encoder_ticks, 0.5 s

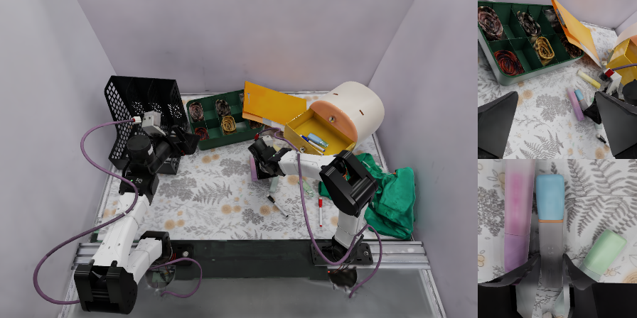R joints 43 106 63 -21 15 29, 310 -57 19, 50 9 -86, 19 -98 0, 24. L joints -4 51 39 0 20 -27, 320 211 258, 90 -39 -18, -26 -83 49, 90. Camera -185 24 955, 52 2 -86, 0 -100 -2
2536,3259,2769,1811,2219,2376,24,2001,2634,2496,2054,2273,1746,90

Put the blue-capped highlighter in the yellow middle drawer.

2480,3170,2888,1536,2099,2189,0,2001,2634,2496,2054,2273,1746,90
